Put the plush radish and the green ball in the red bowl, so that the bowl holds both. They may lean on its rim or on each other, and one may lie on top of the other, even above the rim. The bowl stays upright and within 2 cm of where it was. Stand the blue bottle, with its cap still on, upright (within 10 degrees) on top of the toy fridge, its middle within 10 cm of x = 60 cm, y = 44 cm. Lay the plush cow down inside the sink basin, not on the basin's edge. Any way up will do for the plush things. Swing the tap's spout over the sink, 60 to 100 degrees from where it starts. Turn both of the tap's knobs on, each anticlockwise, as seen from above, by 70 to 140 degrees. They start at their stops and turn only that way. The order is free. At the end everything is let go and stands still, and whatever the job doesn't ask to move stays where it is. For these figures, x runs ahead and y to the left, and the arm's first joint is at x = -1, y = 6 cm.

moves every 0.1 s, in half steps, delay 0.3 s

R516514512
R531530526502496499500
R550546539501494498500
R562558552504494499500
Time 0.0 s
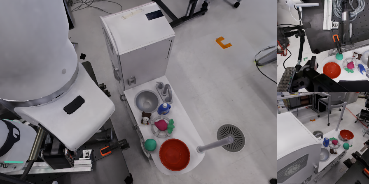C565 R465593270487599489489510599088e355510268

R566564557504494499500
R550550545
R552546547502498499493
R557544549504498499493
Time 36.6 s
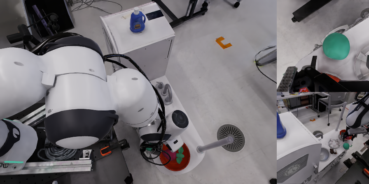C565 R518739289479598492515511598085e470577288

R502504499
R502504499
R502504499
hold
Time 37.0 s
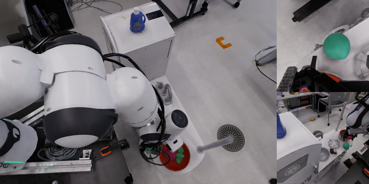C565 R518739289480598492515511598085e470576289

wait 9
R498526499
R494550500
R491568499
R494574500
R498568501
R502556501
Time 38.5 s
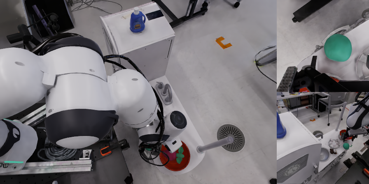C565 R516741288480598492515511598085e470579288

R507540502
R509532503
R509526503
R507524504
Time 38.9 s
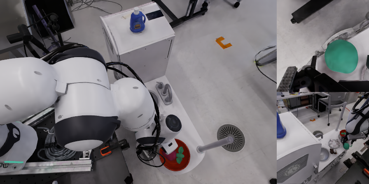C565 R514751287480598492515512598085e470586288

R507522504
R505522503
R505522503
R505522503
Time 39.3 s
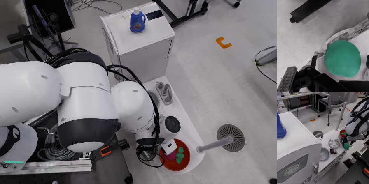C565 R514754287480598492515512598085e470590288

R506516505
R506512505
R507508504
R507504504
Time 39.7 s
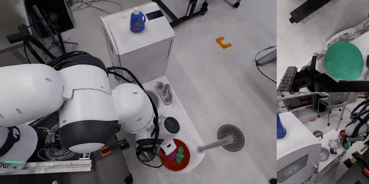C565 R514756287480598492515512598085e470592288

R506504505502500499460
R506504505502500499460
R504504505502500499460
R501504504502500499460
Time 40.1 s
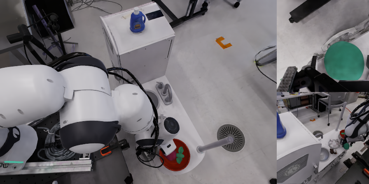C565 R514757287480598492515512598085e470593288

R501502504502500499460
R501502502502500499460
R501500502500500500460
R501500502500500500460
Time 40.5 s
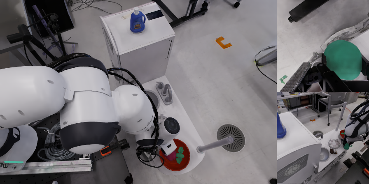C565 R514757287480598492515511598056e470593288

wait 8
R497476505500494500490
R495454510501488498490
R490410522501478496490
R482370529501470496490
R474336531501464496490
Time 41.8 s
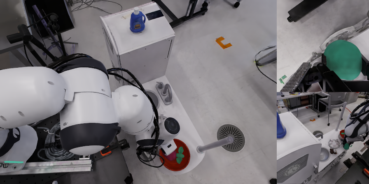C565 R515757288481598493515510598056e470593288

R470360520499474498490
R465350515499472498490
R483356499499464496490
R505354484498456494490
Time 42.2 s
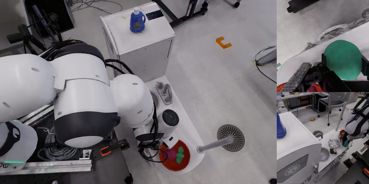C565 R517746293487599492502509600056e470582290

R531386463498458494490
R547418448498462494490
R556450439499468496490
R537472449500478500490
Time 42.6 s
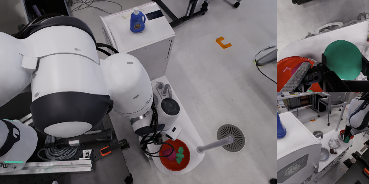C565 R518731296491599491487508599056e468568291

R545484450500480500490
R557492453500478500490
R571498453500476500490
R555502462501482502490
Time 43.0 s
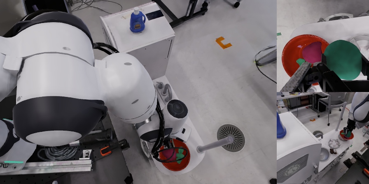C565 R527722290497599490471509595056e467562287

R559510461501480502490
R563514460500478500490
R574516456500476500490
R558514463501482502490
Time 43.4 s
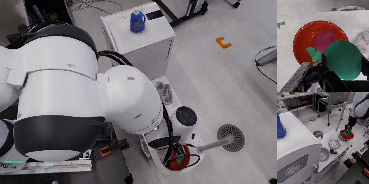C565 R537721282501599490461510592056e469565282

R549536468501486502490
R540552475501486502490
R538564480499488502490
R527552485499490502490
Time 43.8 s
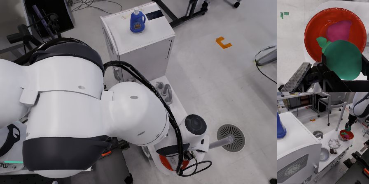C565 R547723277504599490453510587056e470571277

R519548492499494502490
R511542495
R508536498
R505524496
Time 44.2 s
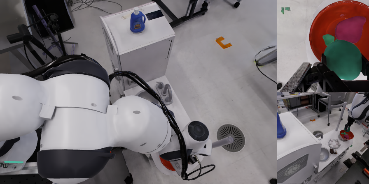C565 R551731274505599490449511585056e471580275

R505520496
R503516495
R503516495
R501516496500498506490
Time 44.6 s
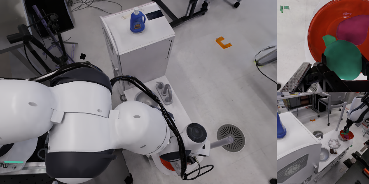C565 R552736274506599490448511585056e471586275

R499518496500498506490
R499518496
R499512496
R501506496
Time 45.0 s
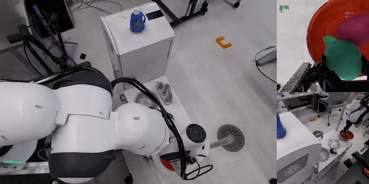C565 R552739274505599490448511585056e471590275

hold
hold
R497498497
R495498497
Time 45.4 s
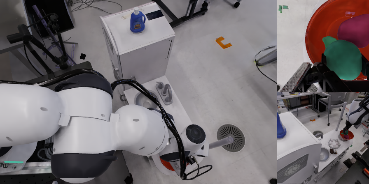C565 R552741274505599490448511585056e471592275

R498498499
hold
hold
hold
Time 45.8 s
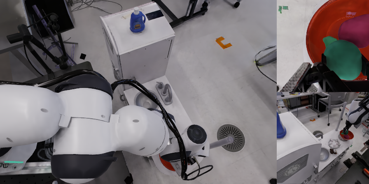C565 R552741274504599490447511584056e471592275

hold
hold
R500500500500500500522
R500500500500500500522
